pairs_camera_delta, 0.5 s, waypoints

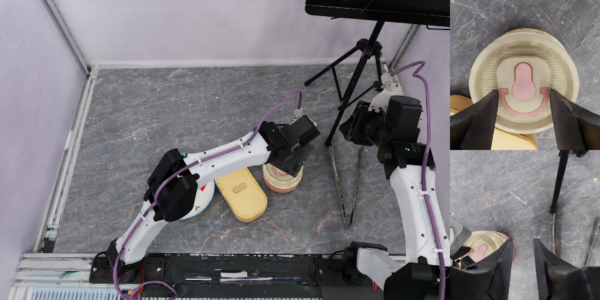R 320 -61 879, -16 -44 88, 96 12 24, 25. L 170 40 981, 29 7 96, 83 49 -28, 54. Camera 969, -3 -49 -87

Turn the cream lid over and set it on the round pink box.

R: position x=+0 y=+1 z=+1 grip=-1 | L: position x=+3 y=+5 z=+10 rotation rx=+0.3 ry=+0.7 rz=-0.5 grip=-7
